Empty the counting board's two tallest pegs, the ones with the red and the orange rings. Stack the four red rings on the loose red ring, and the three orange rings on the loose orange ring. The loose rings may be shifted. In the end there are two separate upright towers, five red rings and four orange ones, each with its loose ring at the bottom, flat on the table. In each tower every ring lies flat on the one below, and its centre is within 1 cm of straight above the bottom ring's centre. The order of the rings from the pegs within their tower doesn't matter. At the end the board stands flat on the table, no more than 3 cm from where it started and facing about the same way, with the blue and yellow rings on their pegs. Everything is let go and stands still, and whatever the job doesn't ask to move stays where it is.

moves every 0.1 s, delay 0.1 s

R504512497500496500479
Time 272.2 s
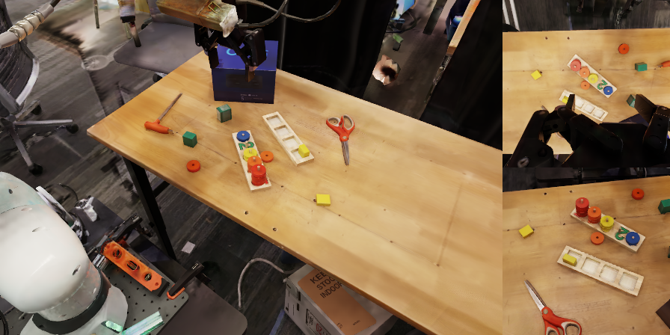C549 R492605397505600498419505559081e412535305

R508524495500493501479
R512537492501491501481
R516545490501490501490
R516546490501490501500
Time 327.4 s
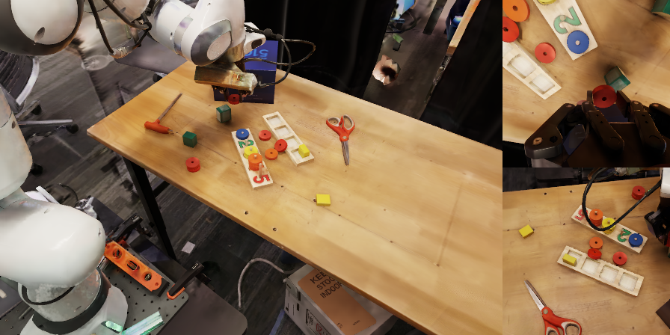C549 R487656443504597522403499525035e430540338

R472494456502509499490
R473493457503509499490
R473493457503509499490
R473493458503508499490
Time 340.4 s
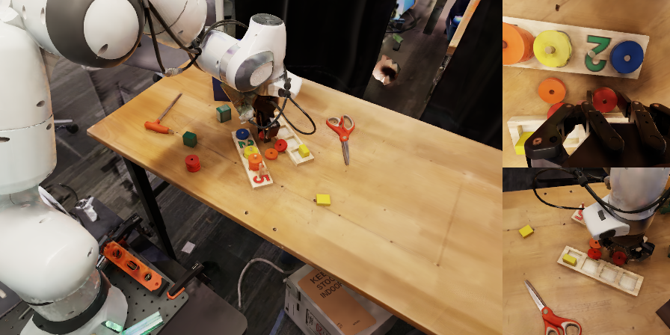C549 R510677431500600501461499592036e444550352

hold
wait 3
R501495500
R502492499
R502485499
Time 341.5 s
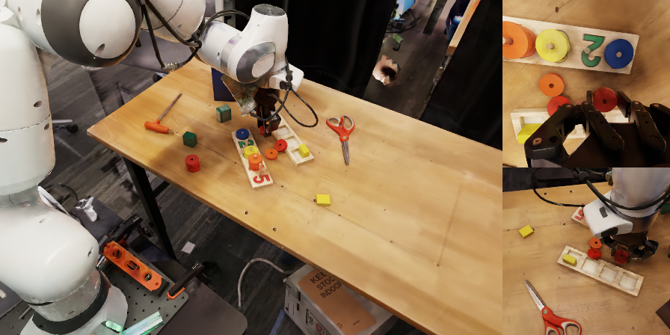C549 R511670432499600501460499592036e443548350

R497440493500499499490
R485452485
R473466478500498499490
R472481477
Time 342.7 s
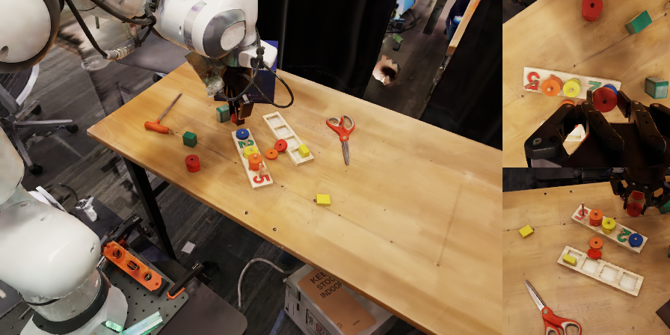C549 R489652418497600498455500590036e430537329

R466500475503499497490
R464500473503499497490
R459501471503499497490
R468500476503500496490
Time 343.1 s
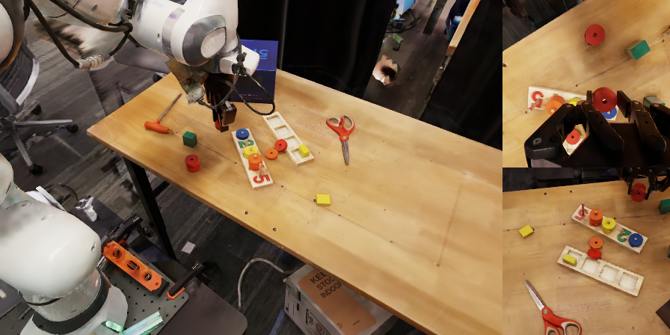C549 R479652412497600498454500589036e425535321

R467503476503499496490
R466507475503499496490
R463511473503499497490
R468520477503499497490
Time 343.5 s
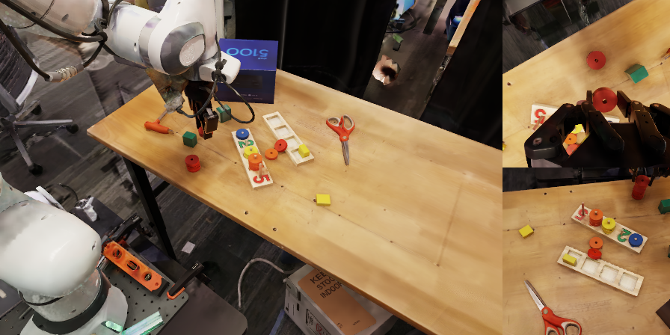C549 R469653406497600498452501588036e421534314

R476524481503499497490
R484526486503500497490
R489523489503500497490
R494520493503500497490
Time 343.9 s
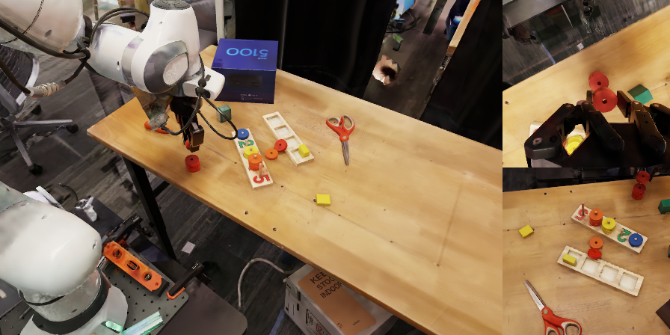C549 R463660402498600498451500587036e419534311

R496518497503501497490
R498516499503501498490
R499516500502501498490
R499515500
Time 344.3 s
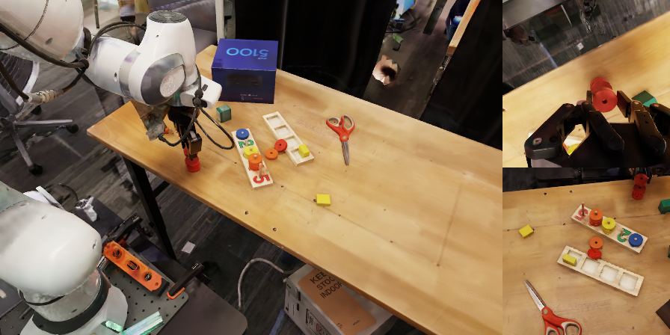C549 R463664401498600499451500587036e420534311

R500515500
R499515501
R499513501502501498490
R499510500502501498490
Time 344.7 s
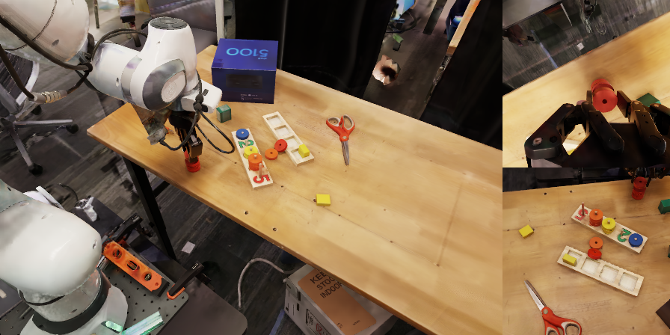C549 R463667401498600499451500587036e421534313

R499507500502501498490
R499505500502501498490
R499505500502501498490
R499504500502501498490
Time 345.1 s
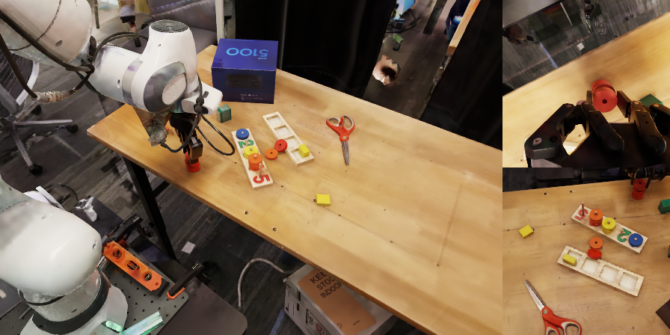C549 R463667401498600499451500587036e421534314

R499504499
R499503499
hold
hold
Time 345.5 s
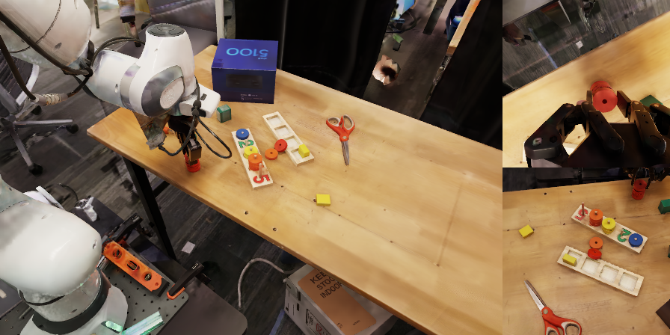C549 R462669401500600500452500588036e421534314

hold
R501498500
hold
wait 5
R501499500500500500522
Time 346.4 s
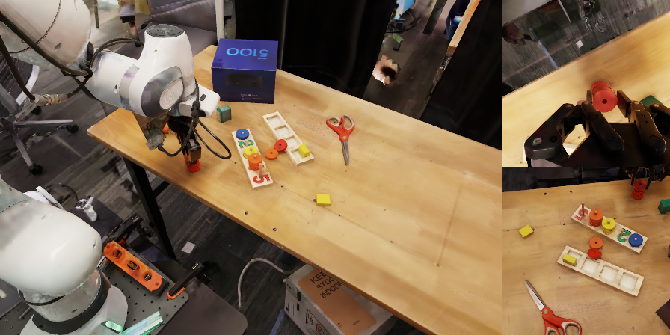C549 R462669401500600500452500588036e421534314

R501499500500500500522
R501499499500500500522
R501500499500500500516
R501500499500500500507
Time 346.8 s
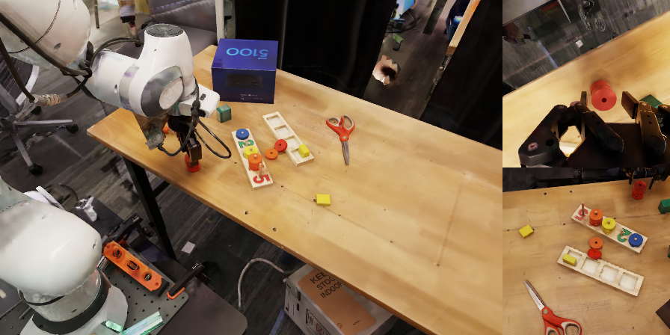C549 R462668401500600501452499588058e421534314

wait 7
R500496500
R500493500
R500485499
R499479499
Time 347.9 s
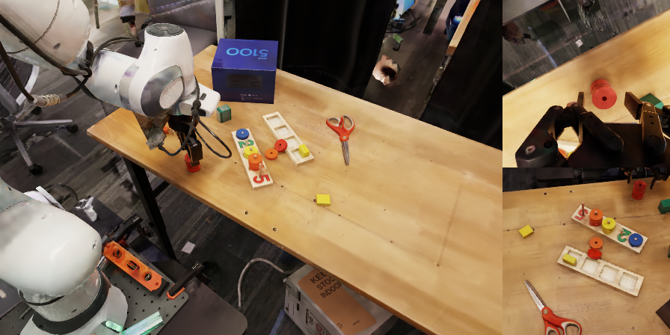C549 R463667401500600501452499588058e420534313

R500467499
R502457500
R515458504501499498500
R527462508502499496500
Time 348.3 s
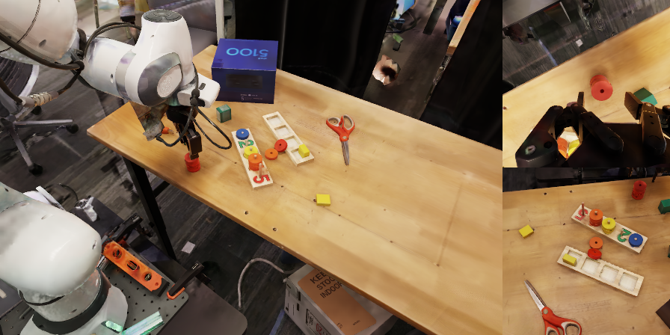C549 R464658401501600502452499588058e418534308

R525475507501499497500
R531487508501499497500
R537494510501498497500
R544498513501497497500
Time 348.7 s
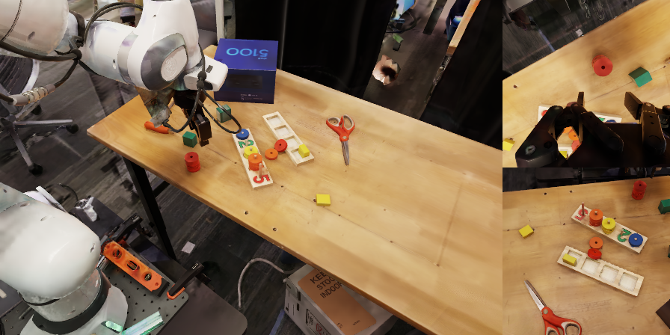C549 R472651403506600505453499588058e417535306

R550501518501497496500
R553504521502497496500
R553507523502498496500
R553508523502498496500
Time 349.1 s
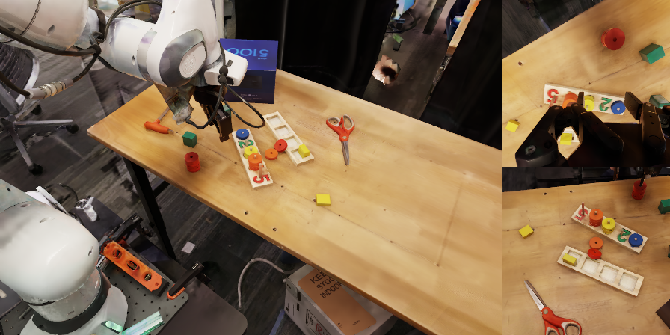C549 R485649405510599507452499588058e420534310

R554507523502497496500
R554507523502497495500
R554507523502497495500
R554508523502497495500
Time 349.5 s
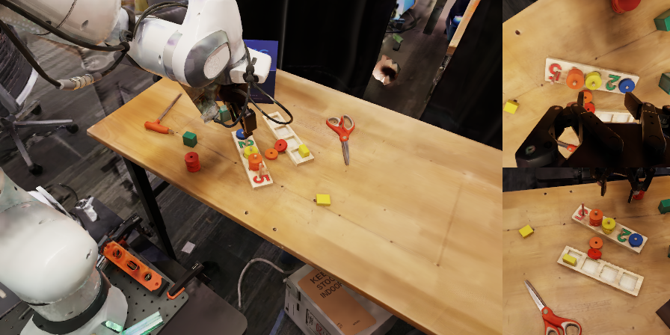C549 R499650410515598510451498587058e425535318

R554508523502497495500
R540508519501498496500
R536512518501498496500
R531515517501498497500
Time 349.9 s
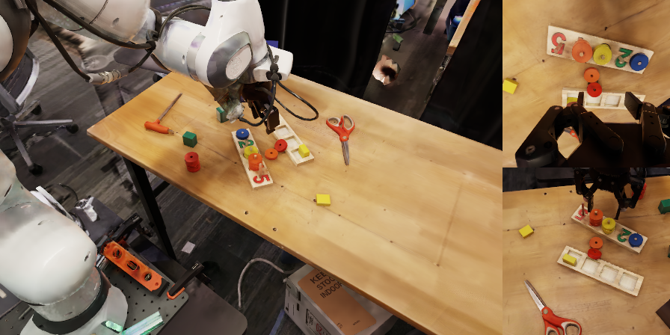C549 R511650413519597512451499587058e430536324

R531517516501497496500
R529517514501497497500
R523514512501498497500
R517515511501498497500
